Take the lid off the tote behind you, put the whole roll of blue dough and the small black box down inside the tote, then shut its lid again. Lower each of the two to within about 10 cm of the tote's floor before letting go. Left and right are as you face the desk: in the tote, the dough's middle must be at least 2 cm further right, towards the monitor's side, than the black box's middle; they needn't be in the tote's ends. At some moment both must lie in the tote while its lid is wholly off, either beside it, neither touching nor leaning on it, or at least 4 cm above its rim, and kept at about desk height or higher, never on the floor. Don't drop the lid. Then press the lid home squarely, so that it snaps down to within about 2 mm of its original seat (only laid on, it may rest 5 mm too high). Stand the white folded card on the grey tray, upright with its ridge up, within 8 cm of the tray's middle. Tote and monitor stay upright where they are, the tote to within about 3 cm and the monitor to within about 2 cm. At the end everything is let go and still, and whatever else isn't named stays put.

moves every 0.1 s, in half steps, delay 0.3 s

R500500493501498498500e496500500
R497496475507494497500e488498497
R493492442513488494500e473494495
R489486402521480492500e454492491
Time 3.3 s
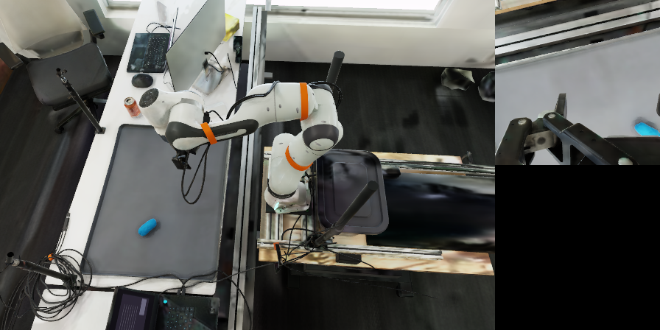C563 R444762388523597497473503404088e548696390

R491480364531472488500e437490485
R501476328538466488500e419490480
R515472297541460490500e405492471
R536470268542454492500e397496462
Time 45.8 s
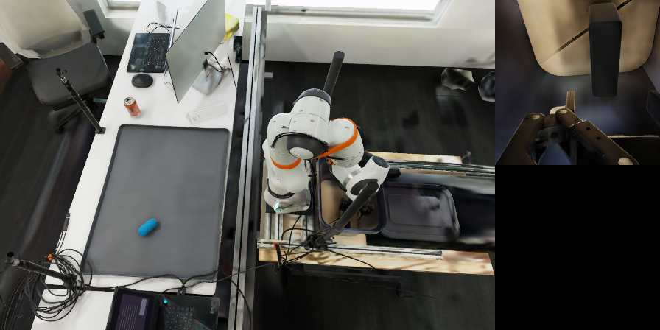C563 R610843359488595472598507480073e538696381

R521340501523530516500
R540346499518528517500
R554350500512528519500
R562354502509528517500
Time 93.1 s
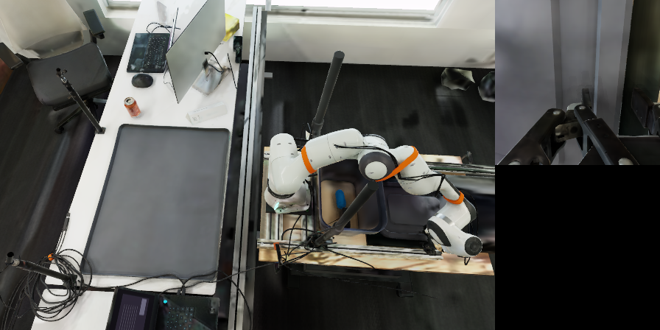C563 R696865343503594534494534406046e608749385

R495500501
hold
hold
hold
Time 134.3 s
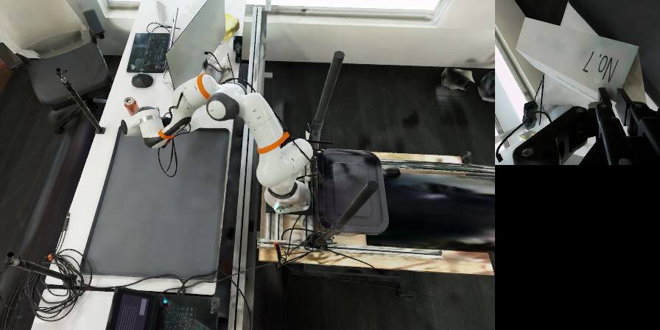C563 R413838483559563550444577469013e476737438

R494482413498482508490
R500484430499486506490
R499484427500484507490
R495486422499484509490
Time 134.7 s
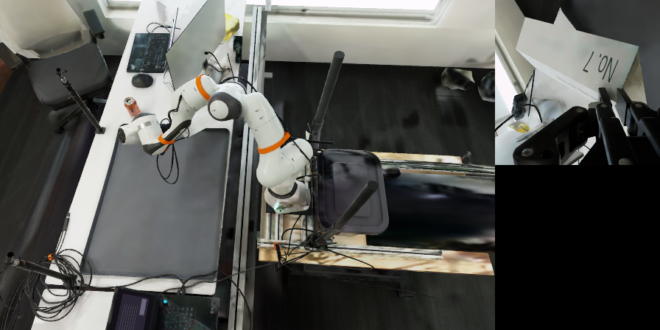C563 R409836473554566553446575462013e477733435

R492488412499482509490
R497486431500486507490
R496488428500484507490
R496490425500484507490
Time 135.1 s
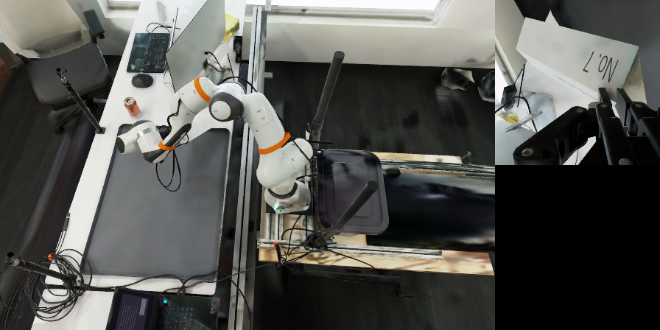C563 R406836461548568556449573455013e477730432

R493492414499482509490
R498490433502486508490
R495492430502484508490
R493494426502482508490
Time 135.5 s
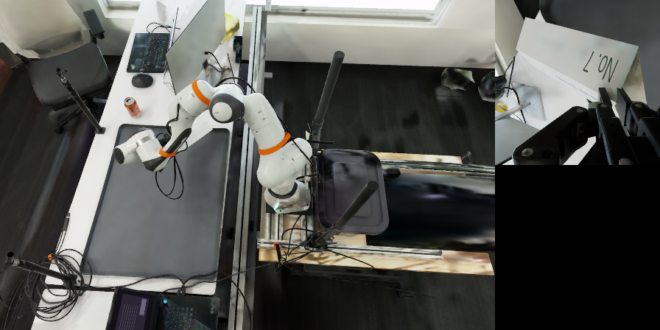C563 R403835450542569558452572450013e476728429

R488496416502480508490
R494494436505484508490
R490496436507484509490
R486500433507482509490
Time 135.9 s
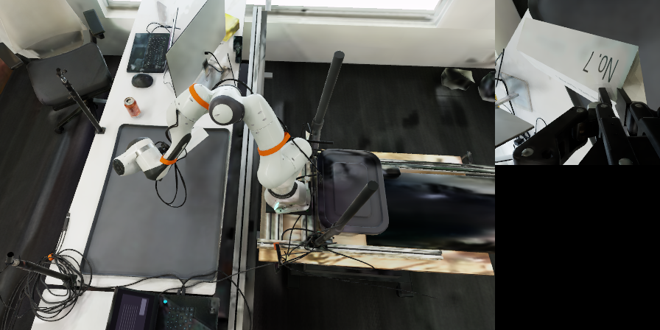C563 R401836439537571560455570445013e475727426

R482504424504480509490
R488504439504484509490
R485510435504484509490
R481516430504482509490
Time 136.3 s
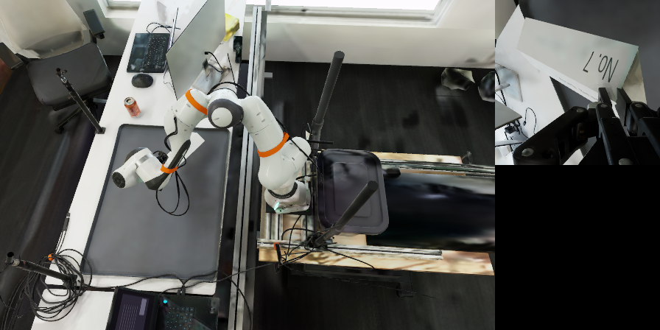C563 R398837428531571563460570441013e473727422

R477522418504480509490
R482520436502484508490
R483524431503484507490
R478526431503484507490
